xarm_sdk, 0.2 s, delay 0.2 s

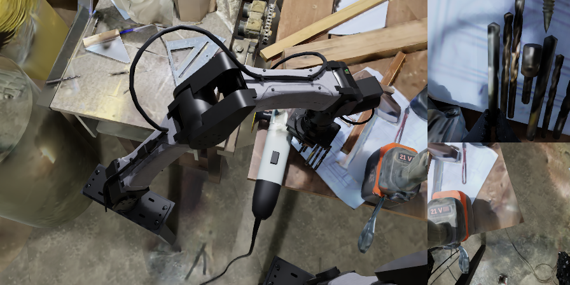R 273 -394 302, 44 2 -90, -1 -100 -2, 94. L 309 -78 32, 0 1 -100, -15 -99 -1, 6. Camera -70 -31 801, 33 17 -93, 46 -89 0
right.set_servo_cartesian([273.1, -394.4, 302.1, -178.6, -26.3, -1.2])
right.set_gripper_position(850)
left.set_servo_cartesian([308.6, -77.9, 31.7, -179.4, 0.0, -8.7])
left.set_gripper_position(57)

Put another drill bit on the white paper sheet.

right.set_servo_cartesian([272.9, -394.2, 302.3, -178.6, -26.3, -1.2])
left.set_servo_cartesian([308.5, -77.4, 36.0, -179.4, 0.0, -8.6])
left.set_gripper_position(193)
